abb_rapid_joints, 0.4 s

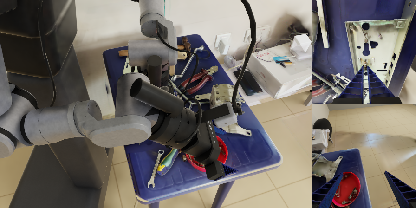R joints 2 -8 1 -120 -12 56 -95, 441 -218 161, 81 12 -58, 15 -99 1, 103. L joints -57 14 -78 -82 48 85 82, 237 13 18, -3 10 -99, -97 -24 0, 11. Camera 283 -532 705, -4 64 -77, 100 6 0
T_ROB_R: MoveAbsJ [1.7,-8.4,1.5,-119.5,-12.1,55.5,-95.0], vmax, fine, tool0;
T_ROB_R: g_MoveTo 103.4;
T_ROB_L: MoveAbsJ [-56.7,14.0,-78.5,-81.7,48.0,85.1,82.4], vmax, fine, tool0;
T_ROB_L: g_MoveTo 11.2;

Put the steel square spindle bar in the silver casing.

T_ROB_L: MoveAbsJ [-58.7,16.5,-76.2,-86.1,50.3,86.1,84.4], vmax, fine, tool0;
T_ROB_L: g_MoveTo 11.0;
